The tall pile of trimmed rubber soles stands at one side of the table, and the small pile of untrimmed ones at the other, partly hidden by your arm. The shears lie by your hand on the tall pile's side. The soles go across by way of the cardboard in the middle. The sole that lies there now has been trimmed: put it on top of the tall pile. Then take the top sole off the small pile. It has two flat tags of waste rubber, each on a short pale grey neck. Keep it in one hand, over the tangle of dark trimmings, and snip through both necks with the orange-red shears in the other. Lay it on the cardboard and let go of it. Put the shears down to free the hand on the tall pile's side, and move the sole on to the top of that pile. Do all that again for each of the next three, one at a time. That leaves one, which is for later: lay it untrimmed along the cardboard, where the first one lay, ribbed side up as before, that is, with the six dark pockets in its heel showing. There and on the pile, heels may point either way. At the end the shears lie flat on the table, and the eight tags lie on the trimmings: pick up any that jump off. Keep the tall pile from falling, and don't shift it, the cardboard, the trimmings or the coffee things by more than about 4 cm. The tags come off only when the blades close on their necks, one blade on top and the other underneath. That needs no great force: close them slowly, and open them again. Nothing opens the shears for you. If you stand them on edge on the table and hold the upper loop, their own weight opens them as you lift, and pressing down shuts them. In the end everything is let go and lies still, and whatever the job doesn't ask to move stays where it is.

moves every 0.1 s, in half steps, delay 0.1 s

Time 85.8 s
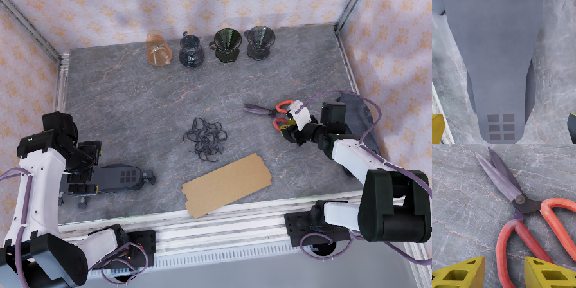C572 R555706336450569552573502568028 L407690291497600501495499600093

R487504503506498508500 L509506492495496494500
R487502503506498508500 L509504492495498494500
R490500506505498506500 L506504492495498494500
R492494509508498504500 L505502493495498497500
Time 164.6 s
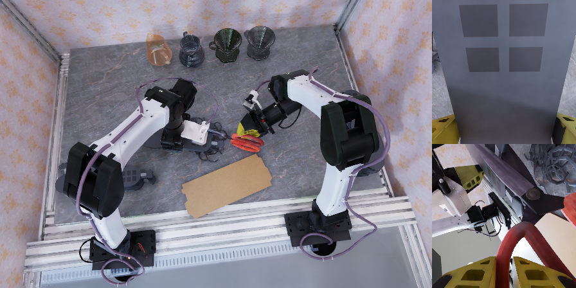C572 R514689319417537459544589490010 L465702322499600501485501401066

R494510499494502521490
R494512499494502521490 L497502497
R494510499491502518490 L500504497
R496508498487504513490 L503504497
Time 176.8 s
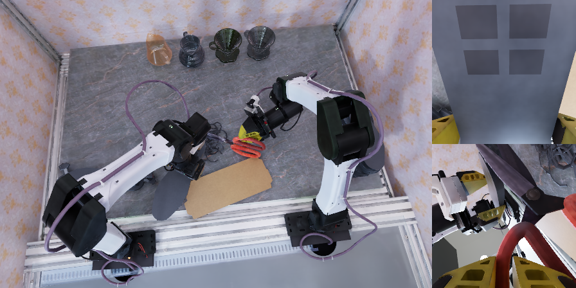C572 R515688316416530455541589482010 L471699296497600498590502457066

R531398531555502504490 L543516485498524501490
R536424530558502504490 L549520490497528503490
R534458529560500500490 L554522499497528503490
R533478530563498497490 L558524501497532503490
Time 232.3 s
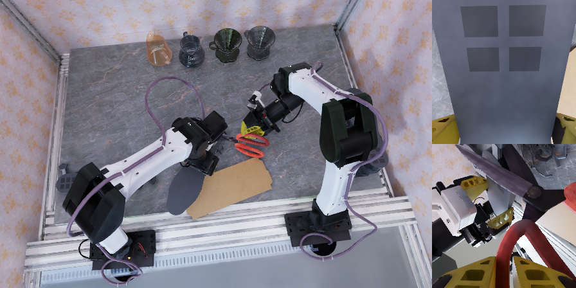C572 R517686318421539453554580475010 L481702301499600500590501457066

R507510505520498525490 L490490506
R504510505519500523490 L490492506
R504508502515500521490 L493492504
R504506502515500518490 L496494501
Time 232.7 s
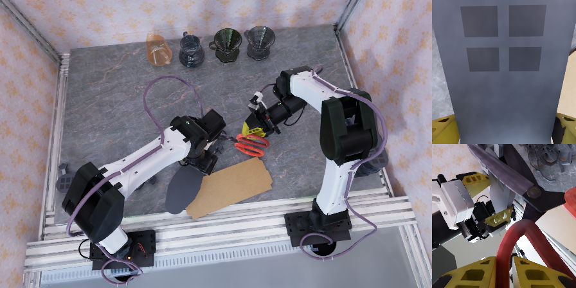C572 R518687318418535455548585479010 L480702301499600500590501457066

R503506503514500517490 L497494500
R504506502513500518490 L499496498
R504506502511500517490
R504506502511502517490
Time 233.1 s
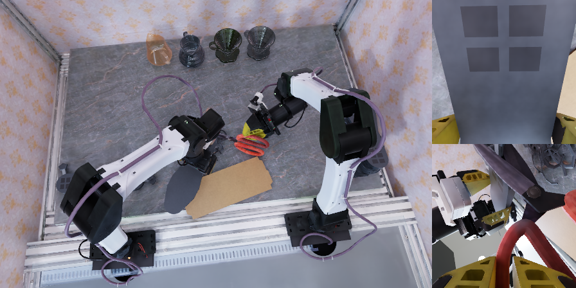C572 R518688318416531455543588482010 L480701301499600500590501456066

R503508500511502517490
R503510500511502517490
R503512500511500517490
R501512502513500515490 L499504498
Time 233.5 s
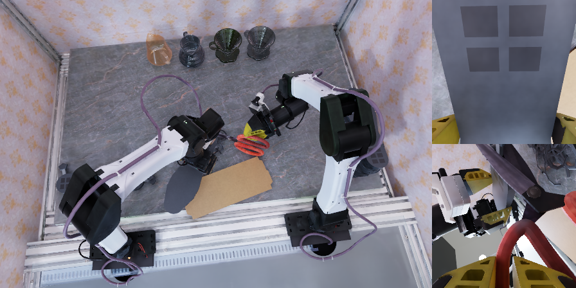C572 R519688318415528456539591483010 L480701301499600501590501456066

R501514502514500514490 L499504498
R501512502513500510490 L502504499
R503508500512500508490 L502504499
R503508500511500507490 L502504499
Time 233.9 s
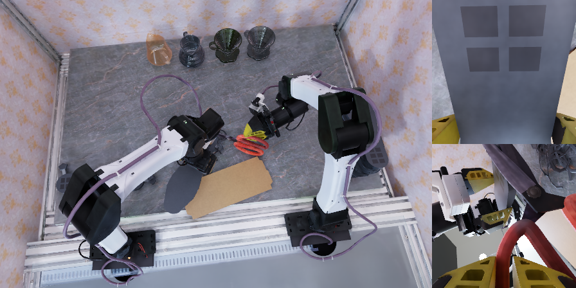C572 R518689318414525456535592484010 L480701301499600501590501456066

R503508500509500505490 L500504500
R503508500509500505490 L500504500
R503506503508500504490 L500504500
R501506502507500502490
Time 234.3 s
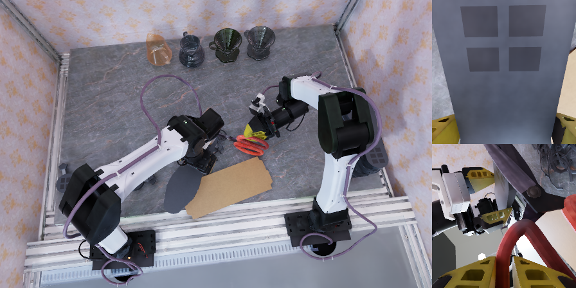C572 R519689318413524457533593485010 L480701301499600501590501456066

R501506504
R501506504 L500504500
R501504504
R503504503
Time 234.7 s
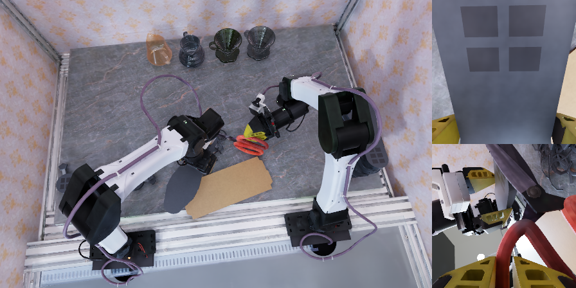C572 R519690318413524457532594487010 L480701301499600501590501456066

hold
hold
hold
hold
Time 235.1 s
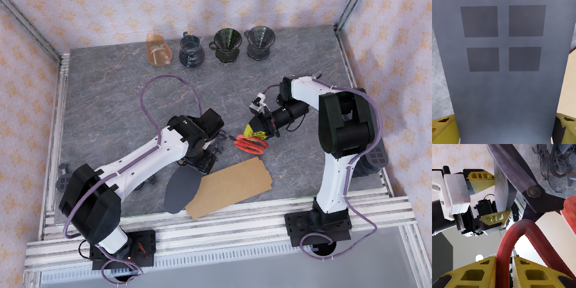C572 R519690318413524458532594488010 L480701301499600500590501456066

hold
R500484497497500500490 L490500488
R501468494496500498490 L481498474
R505446496500500497490 L479494463500504500490
R509424498505502496490 L485480463506506495490
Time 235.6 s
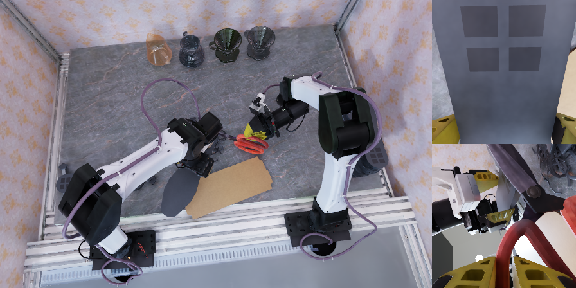C572 R519690318413524458532594488010 L477703298496600497590502456066

R523400499515506490490 L511476475508514494490
R531380503524510488490 L530482483508520494490
R534392506533508486490 L545490491506524495490
R532418510537504488490 L550494497506526495490
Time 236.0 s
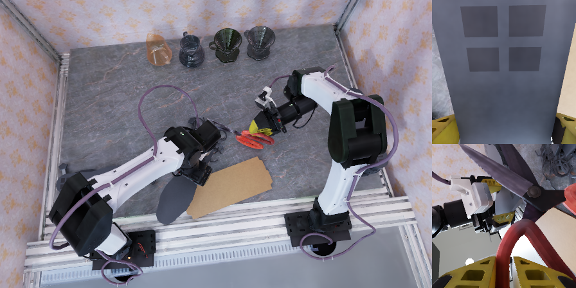C572 R523681319413533463536593498010 L477702293497600498587502452066

R527454514537498488490 L557496502505528496490
R524476516541496489490 L562500508503530495490
R524486522551494489490 L563500507503530495490
R523486525560494491490 L559500505503530495490
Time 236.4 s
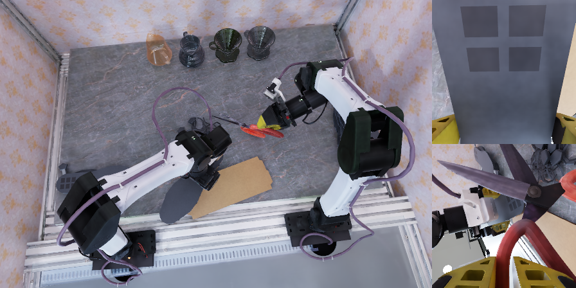C572 R528678321416545468543589512010 L483703291497600498581502441066

R526490525563496492490 L561500504503532495490
R526500522563496492490 L564500504503532495490
R526510522562496490490 L564502504503532495490
R525512526562496490490 L562502503502532496490
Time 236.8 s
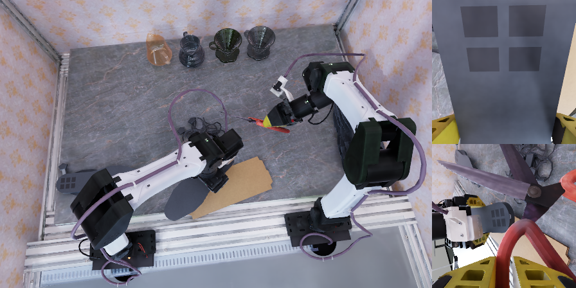C572 R533681324421557479549581534010 L490704291497600499572501430066

R525516534565496490490 L561502501502532496490
R525518539569496492490 L562500500502532496490
R526522544572496492490 L560502497502532499490
R527524551575496490490 L559502495502530499490
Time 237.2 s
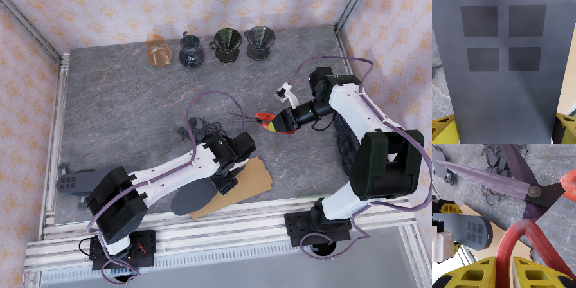C572 R538689325425566491553568550010 L498705291498600500561501421066

R526524559579494489490 L556502495502530499490
R528522568582494489490 L550502495500530500490
R530528571581494487490 L556506498502530499490
R533534574579496486490 L558508501502530496490
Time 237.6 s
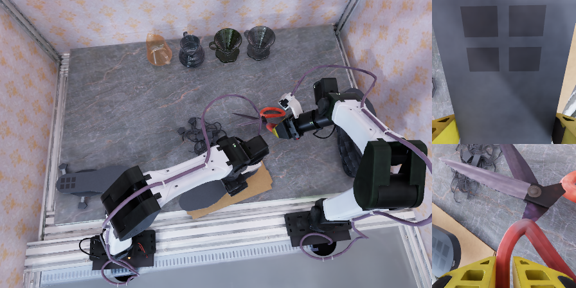C572 R543698327429570505556551566010 L507707290500600501550501414066

R533536577581496485490 L546522498503526497490
R537538581582498483490 L536534499503520497490
R536530584580500483490 L524542501502514499490
R535524588575502484490 L516548500500510500490
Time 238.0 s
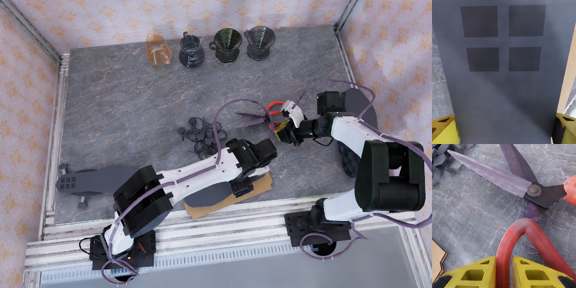C572 R548709330432570523556528578010 L512710290500600501541501409065

R522520576558500488490 L506544498498506501490
R512518561543500493490 L501540494498506504490
R506512545527500495490 L503528495
R506512532519502497490 L506518498
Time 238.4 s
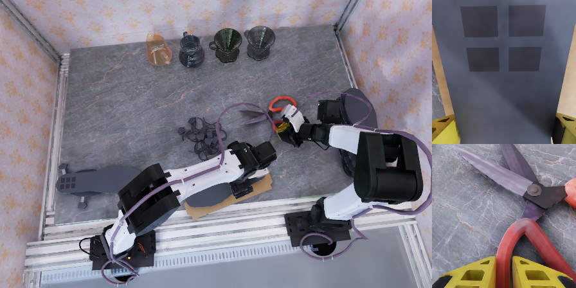C572 R551716335435568535555511583010 L512715290499600500540501408065

R505504525512504498490 L506514498
R504500520508504501490 L506512498
R504496517506506501490 L506512498
R503496516506506501490 L505512496
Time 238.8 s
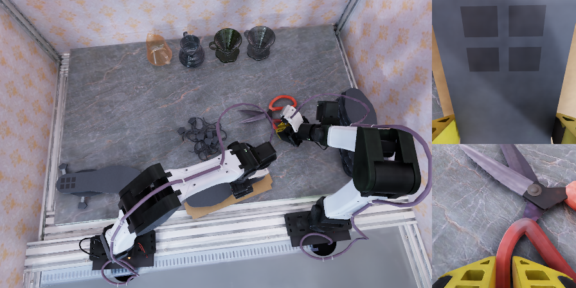C572 R551718337435567537554506584010 L512716290499600501540501408065

R504496515506506501490 L505512496500504500519
R504496515506506501490 L503508497500502500519
R504494515504506502490 L502504499500502500517
R503494513503506500490
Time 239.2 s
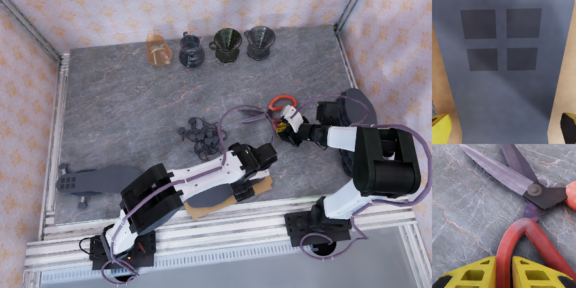C572 R551718337435566538555506584010 L512717289499600501538501408083

R502494512
R502496509
R499494506503500500514 L486494493497498505500
R498496504503498500514 L473484486493498511500
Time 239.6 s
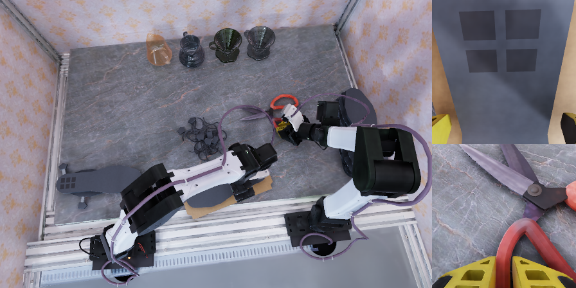C572 R551718338436566539557506582011 L512717289499600501538501407083

R498494491497498500512 L476456486493498511500
R496496477487498500500 L477430488495498509500
R496496477487498500500 L486430493497498505500
R495478478488498502500 L504418502502498496500
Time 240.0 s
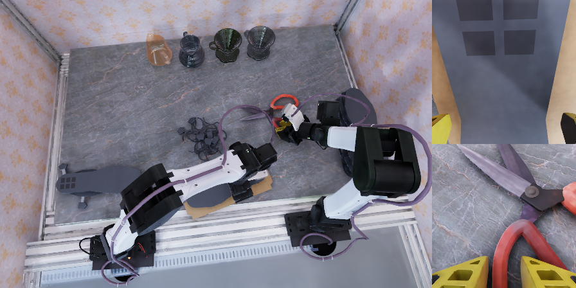C572 R552718339437566540557506582023 L511715288495600498538500407083

R496456483491498502500 L514406507505498491500
R497446490496498501500 L511414507505498491500
R497448500500498500500 L505426503504498492500
R497458503 L495442497
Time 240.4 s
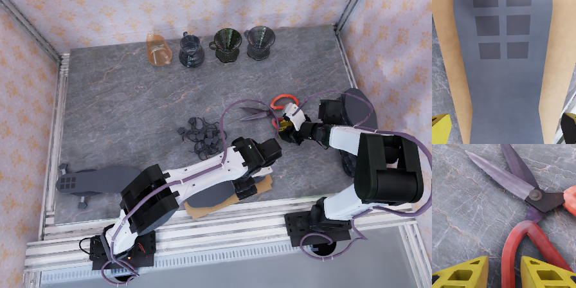C572 R552714338437566539557506582023 L513709290497600500538501407083

R496468498497498500500 L495448497
R496468498 L496448498
R497466500500498500500 L499448498503498495500
R497464503503498500500 L500454500503498495500
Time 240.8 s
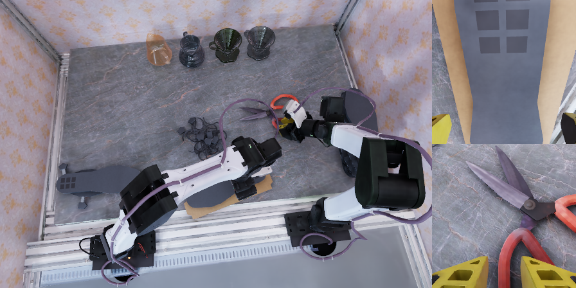C572 R552711339437566540557506582023 L512707289496600499538501407083

R497468503 L500468500
R497472500 L499486498
R496476498 L496502498
R497478497 L499508498
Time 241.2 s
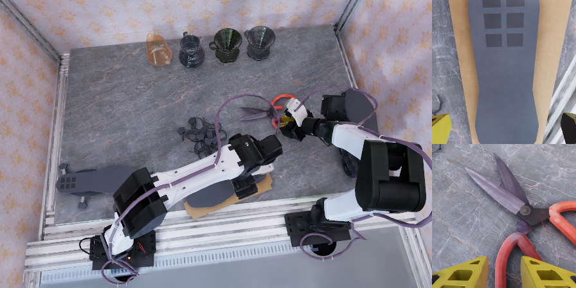C572 R552709339437565541557504582023 L513701289499600501538501407083

R497480497 L500508500
R497480497 L501508502
R497482497 L500508500
R498490494 L500508500
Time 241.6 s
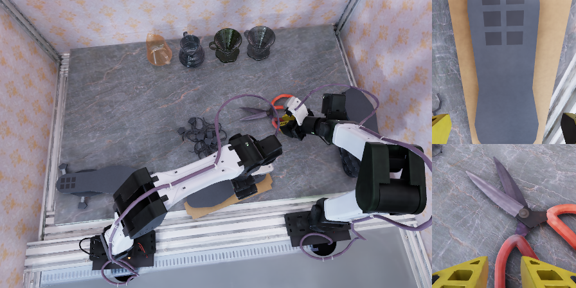C572 R552707340437565541557504582023 L512701289499600501538501407083

R496500493 L500506500
R498502494 L500506500
R497502497 L500506500
L500506500
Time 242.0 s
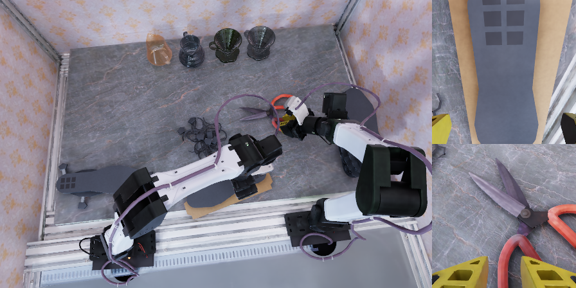C572 R552706339437566540557505582023 L512701289499600501538501408083

L500506500
L500506500
R493510472488492492540 L476498502502492499510
R487520443473488483540 L450488505502484499510
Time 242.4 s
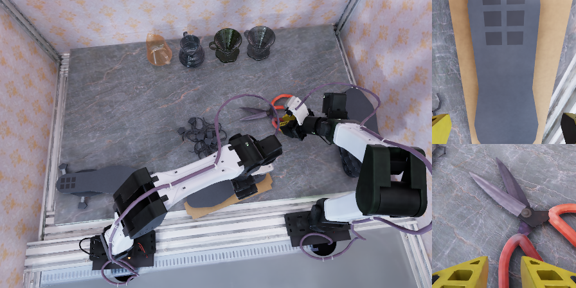C572 R552706339437566540557505582023 L512701289499600501538501408083

R491518448476488484540 L454482507503484497505
R487512451482486481531 L452460517508480491500
R490508456488484479521 L441454520509474489500
R485504457489478478506 L420458517506470492500
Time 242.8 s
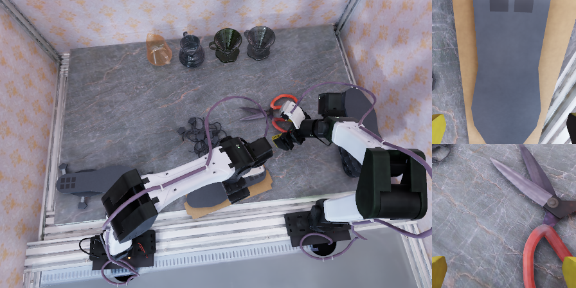C572 R549708332438573529552511584089 L504701287496600499544501410092

R487502466492482481500 L438464516505474493500
R489504465493482480500 L438464516506474495500
R488504461492480478500 L432468512505474496500
R485500460494476477500 L414466509504470499500
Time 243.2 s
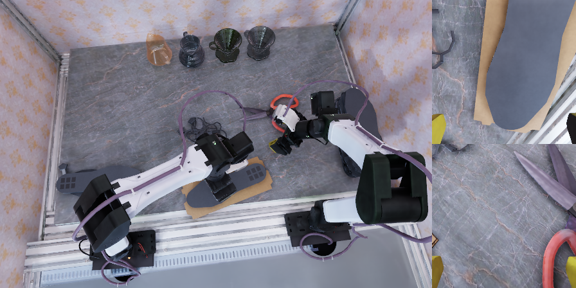C572 R546707328441578521544510589092 L493697288498600500555501417092

R490500469495482478500 L429468512505474496500
R490502466495482478500 L427466509504474499500
R489504462495480475500 L419468505503472500500
R484502459495476475500 L403466503503470503500
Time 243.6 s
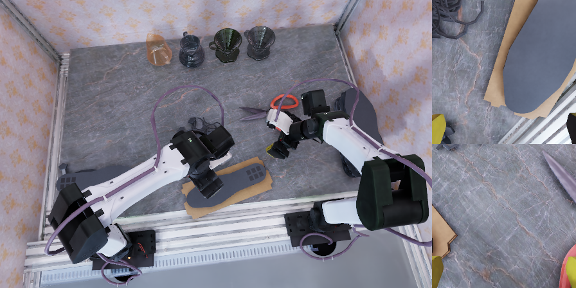C572 R542706324445582514535508593092 L483693289500600502566501425092

R492502468496482480500 L420472501503476503500
R493502467496482477500 L420470501503476503500
R492502465498482476500 L415472501501474504500
R485498460497478474500 L400470502501468504500
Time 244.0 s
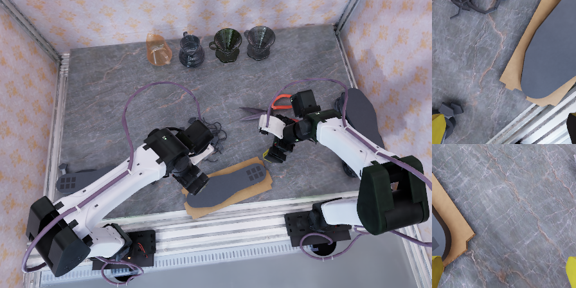C572 R538705319451587507526507596092 L472688290501600503575501434092

R494500471498484478500 L421474498500476503500
R497500471498484478500 L422474497500478503500
R495502465498482476500 L417476497498476504500
R487500459498476473500 L401472497498472504500
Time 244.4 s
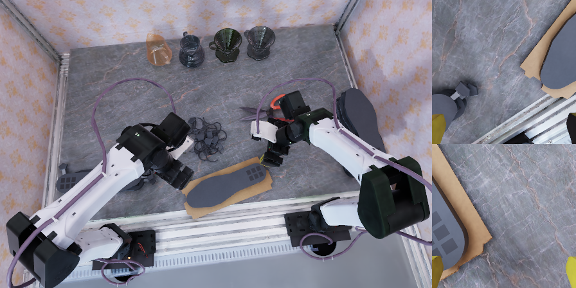C572 R534704315457590502516506598092 L461684292501600505584502446092

R493500470499484477500 L425478492500482503500
R497500471501486476500 L429476489500484503500
R496502467502484475500 L421478490498484504500
R488500461501480473500 L405474496500478503500
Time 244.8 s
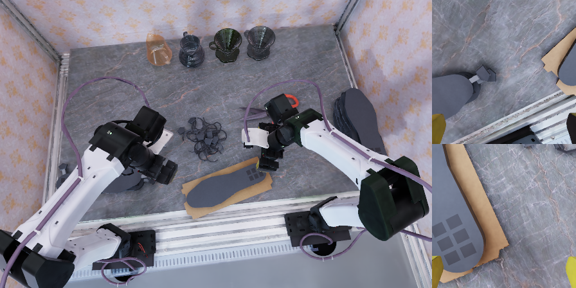C572 R530703310464593498505504600092 L450681293501600506591502459092

R497500471501486479500 L428478492500486503500
R499500474501490476500 L434476490500488503500
R497504471501490473500 L428472492500488503500
R489502465501484470500 L411466496503480503500
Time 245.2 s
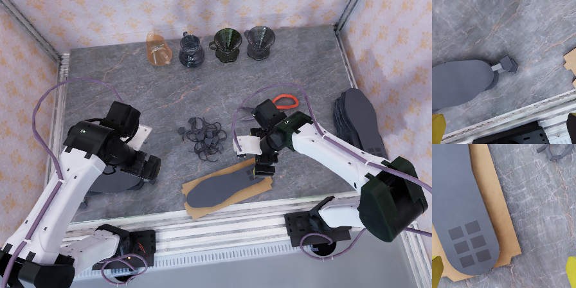C572 R526702305471596496494502600092 L439678293500600506596502472092

R497506471501490476500 L434466495504488502500
R504512473501492473500 L438462497507490502500
R503516469501490470500 L431460495507488502500
R493512464503486469500 L414456496507480502500
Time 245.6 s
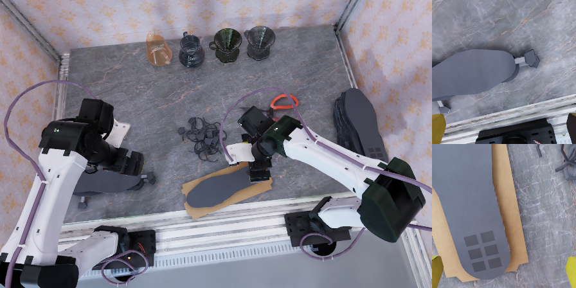C572 R521700301477597496484500599092 L428676294498600507599503484092

R497512474501490473500 L436462496507488502500
R501512476504492473500 L440462493507490502500
R502512477505492472500 L438464492504490502500
R498512473505490472500 L430462494505486503500
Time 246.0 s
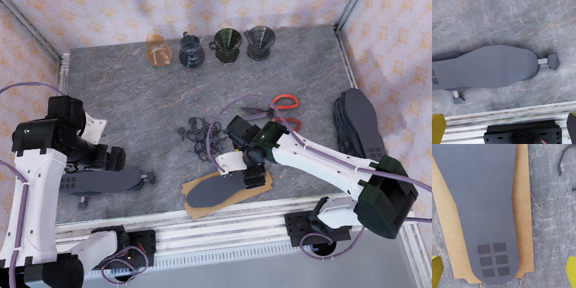C572 R517699296484599497474499597092 L416672294496600509600504497092

R498512476504492473500 L441466495504490502500
R510514487504498476500 L462478495501496502500
R514514491505500478500 L468484496500498500500
R514514491503498479500 L471486496499498498500
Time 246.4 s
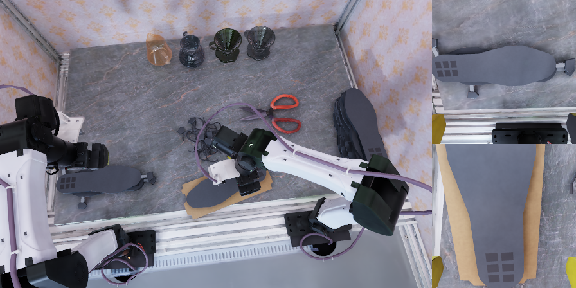C572 R514699292489599497467499594092 L407668293494599511600505506092

R511512491503498479500 L469484497500498500500
R510512494505498481500 L474484501502498499500
R513514494505500481500 L479486499
R513514494503500482500 L482486500500500497500
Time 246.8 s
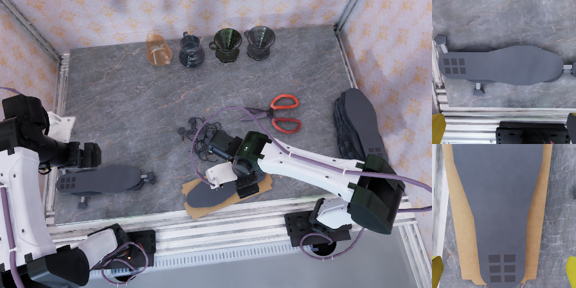C572 R512699290492600498464499593092 L403666293493599511599506510092

R512514495503500482500 L482486500500498497500
R512514495503500482500 L482486500
R514514498503500482500 L487488500
R517514502503502482500 L494492499
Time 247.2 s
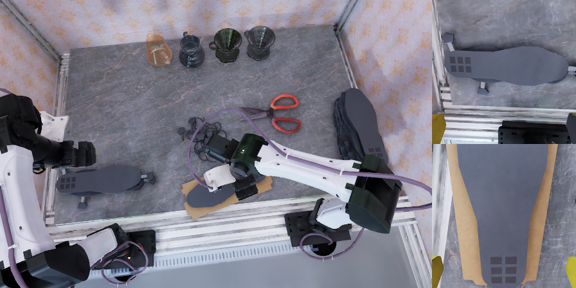C572 R511699289493600499462499593092 L400665293492599511599506513092

R518514503503504485500 L498492501
R520514502503504485500 L500492500
R520514502503504485500 L500494500
R517512502503502487500 L498492501
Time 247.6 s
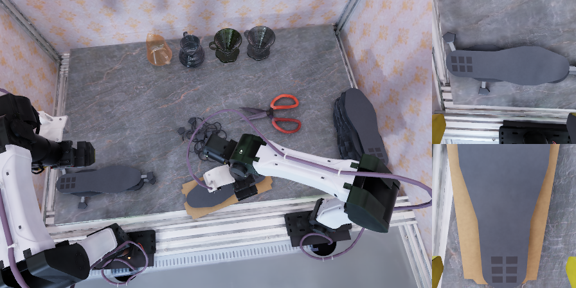C572 R512699289496600499462499593092 L400665293492599511599506513092

R511508501501502492500 L498494501
R506504501
hold
hold
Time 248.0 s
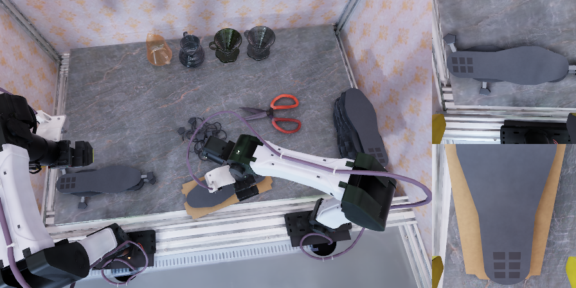C572 R513700289500600500463500593092 L399664293494599511599505511092

hold
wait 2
R487516506502498506500
R471530512506498510500
R475552511506496510500
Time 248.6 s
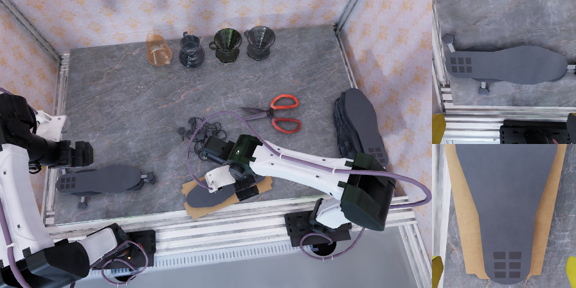C572 R513701289500600500464500593092 L400664293494599511599505511092

R481572505504496507500
R493574504
R493566504503496503500
R491550505502496506500
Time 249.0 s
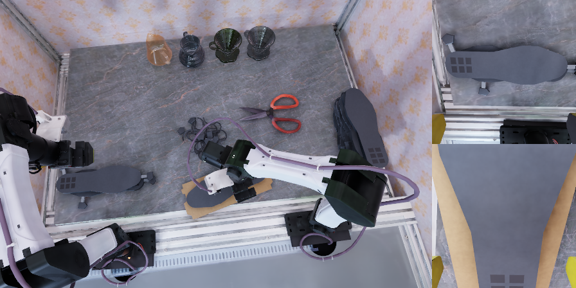C572 R513710289502600499463501593092 L400664293494599511599505511092

R491542505502496506500
R494536502
R498532501503498503500
R498524501
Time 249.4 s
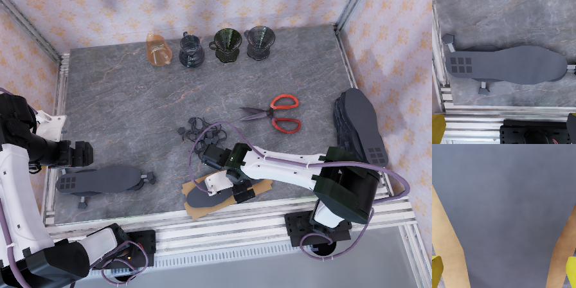C572 R513715289502600499463502593092 L400664293494599511599505511092

R497518503
R497514503
R498512501
R498510501
